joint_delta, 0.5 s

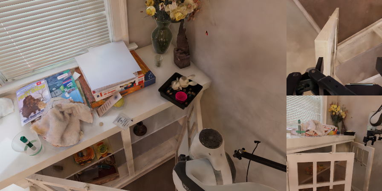R joints -24 2 -21 -143 -11 152 13, 341 -359 304, 0 -13 -99, 75 66 -9, 89. Camera 307 4 1153, 45 -43 -78, -69 -72 1

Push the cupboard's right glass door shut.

R489575486501462565555500
